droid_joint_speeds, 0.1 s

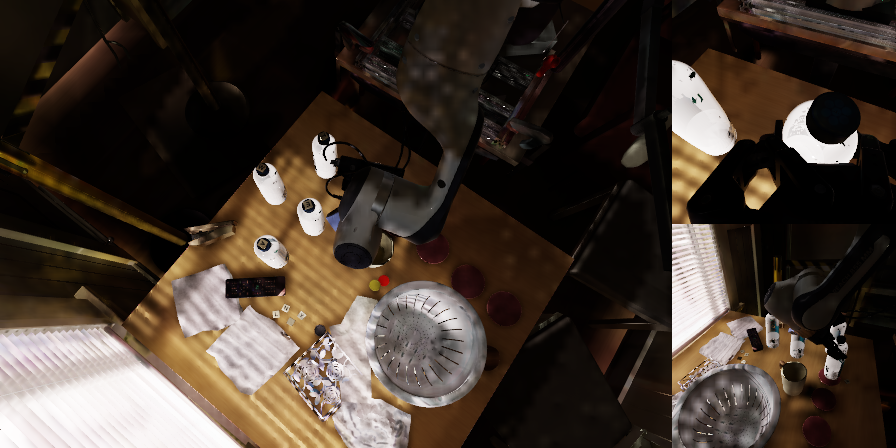R joints 13 31 -7 -116 -6 99 -10, 375 8 156, -71 -23 -67, -34 94 4, 61. Camera 707 116 1009, -19 -14 -97, -56 83 -1

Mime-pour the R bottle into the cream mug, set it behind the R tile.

[0.00, 0.00, -0.01, 0.00, 0.00, 0.00, -0.01, 0.76]
